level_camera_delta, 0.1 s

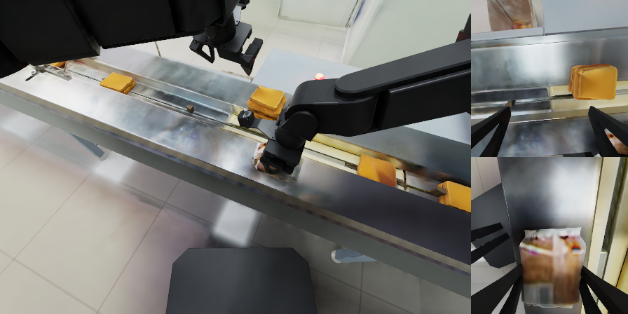R 93 384 220, -12 99 3, 41 3 91, 65. L -12 280 422, 16 94 30, 88 0 -47, 99. Base. Camera 458, 0 86 51, 100 0 0

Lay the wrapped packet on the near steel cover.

R499505497500499500498 L500500500500500500501 B500500500
